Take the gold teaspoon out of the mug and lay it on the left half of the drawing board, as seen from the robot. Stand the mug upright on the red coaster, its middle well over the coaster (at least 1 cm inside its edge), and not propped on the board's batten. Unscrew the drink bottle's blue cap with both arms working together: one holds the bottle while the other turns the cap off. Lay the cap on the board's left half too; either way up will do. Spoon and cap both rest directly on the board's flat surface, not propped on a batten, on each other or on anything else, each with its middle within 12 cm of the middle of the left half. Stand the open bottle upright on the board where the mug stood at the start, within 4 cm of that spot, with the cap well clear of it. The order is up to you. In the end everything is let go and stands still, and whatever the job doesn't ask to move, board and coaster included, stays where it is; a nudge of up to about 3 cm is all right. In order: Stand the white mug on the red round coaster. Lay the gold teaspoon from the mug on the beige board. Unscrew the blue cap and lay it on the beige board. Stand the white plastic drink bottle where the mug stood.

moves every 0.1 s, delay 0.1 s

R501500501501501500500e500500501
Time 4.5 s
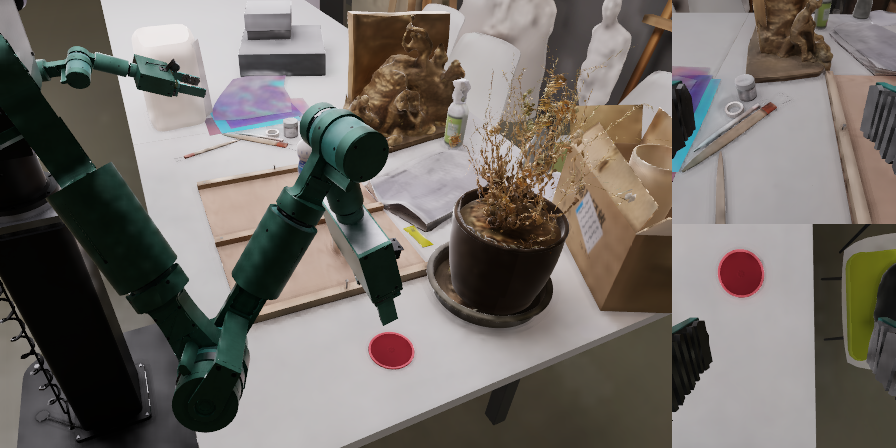C537 R515637382524596510537500407080e466615341 L404638589584540538540502409080e277614532

R503503506503504501500e498501504 L500502499
R506506512505508502500e498502509 L500502499
R509508517507512503500e497503513
R511509522509515504500e497503517
R513511526510518505500e496503520
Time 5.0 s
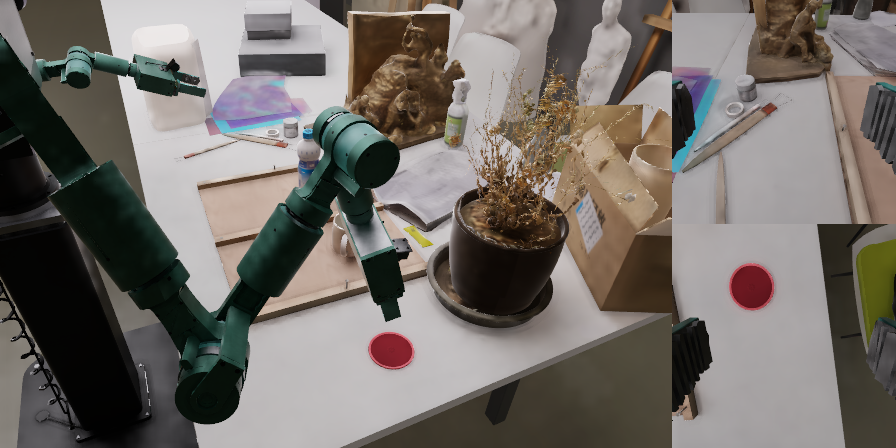C537 R518639387523596514523509403080e466616345 L404638589584540538541502409080e277614532

R515513530512521506500e495503523
R515515534513523507500e494503526
R514517538513524508500e493502529
R513519540513525509500e493500531
R511521544513526511500e492499533
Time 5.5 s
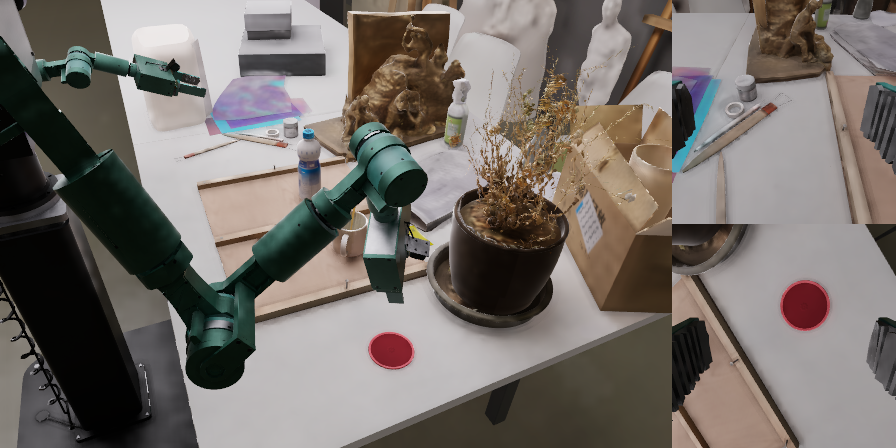C537 R526646405520594527478531408080e463617358 L404638589583540538540502409080e277614532

R509522547512527511500e492497534
R504523550511526512500e491496534
R500525552510525513500e491494535
R495525554510524514500e490492535
R490523557509523514500e489491535
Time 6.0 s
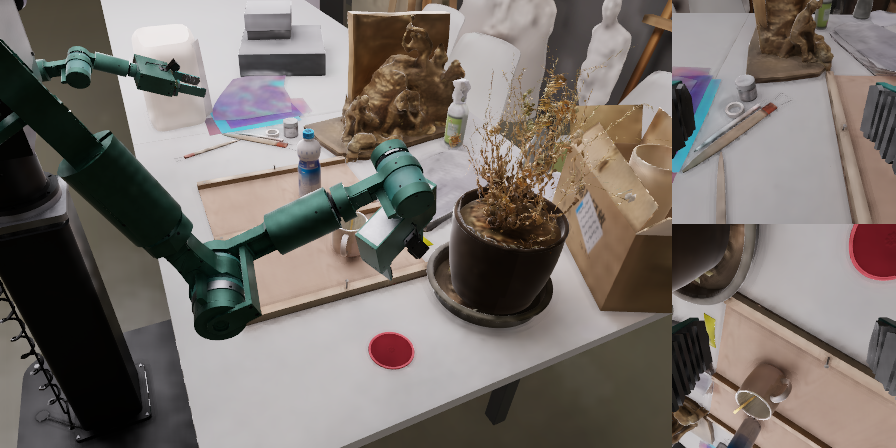C537 R530657431516591538429537440080e459614376 L404638589583540538540502409080e277614532

R486521558508522513500e488490534
R482520558507520513500e487489532
R477518557506518513500e488488530
R473515556505517512500e487487529
R471512553505515511500e487488526
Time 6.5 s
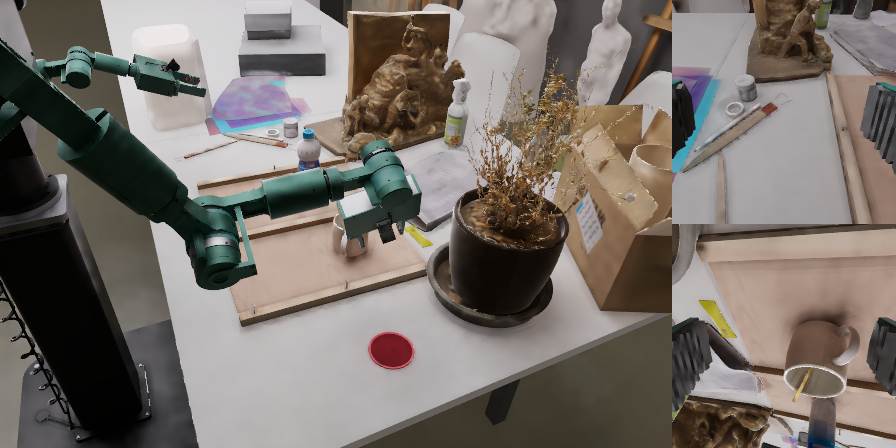C537 R522668461509589545405521479080e454608393 L404638589583540538540502409080e277614532

R470509550504513510500e488488523
R469507546503511509500e489488521
R471505540503509508500e490489519
R474504534503507507500e491490515
R478503527502505505500e493492512
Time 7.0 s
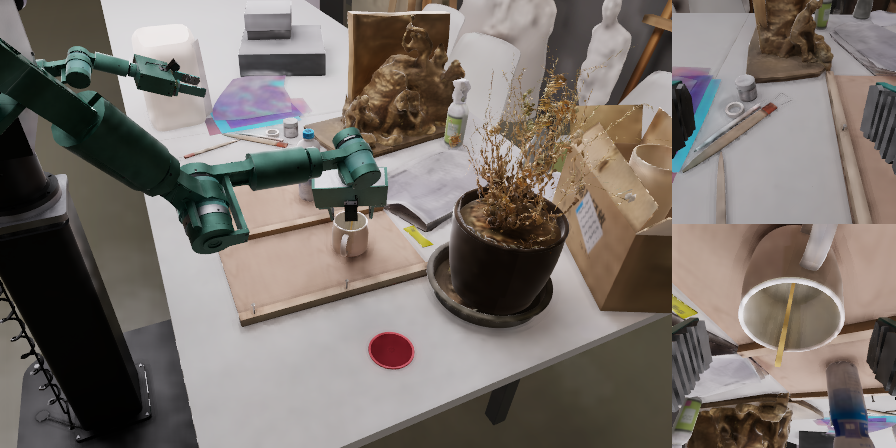C537 R507671484505587549400505501080e448602404 L404638589583540538540502409080e277614532

R483502519501504503500e494495508
R488502511e496497505
R494502504e499498502
R497502501
R497502501
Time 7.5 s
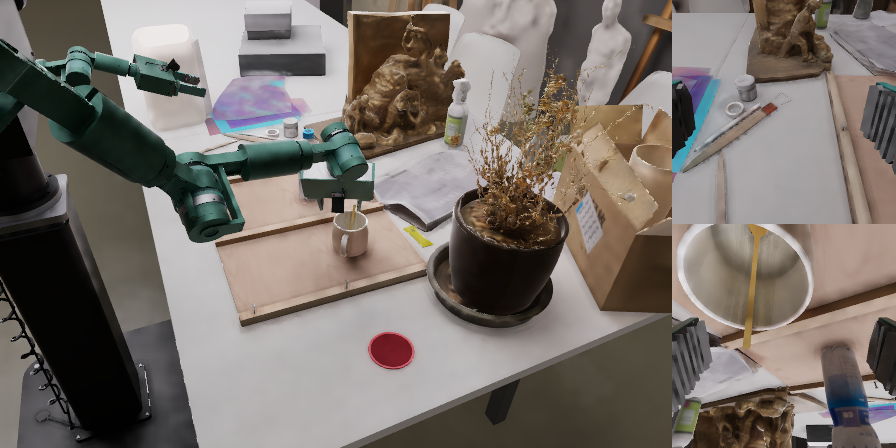C537 R502671491504586550400501507080e446600408 L404638589583540538540502409080e277614532

R497503501
R497503500
R498501500
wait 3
R500501500500500501468
R500502500500500501468
